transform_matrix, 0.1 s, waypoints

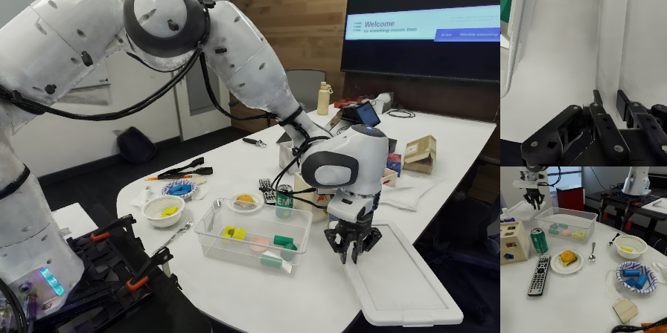R 559 -390 106, 1 -1 -100, 69 -72 2, 24. Camera 13 -581 631, 64 63 -44, 69 -72 -2
matrix: 0.721 0.693 0.009 0.559 0.693 -0.721 -0.012 -0.390 -0.002 0.015 -1.000 0.106; gripper: 0.024

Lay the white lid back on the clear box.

matrix: 0.713 0.701 0.001 0.546 0.701 -0.713 0.003 -0.378 0.002 -0.001 -1.000 0.191; gripper: 0.000
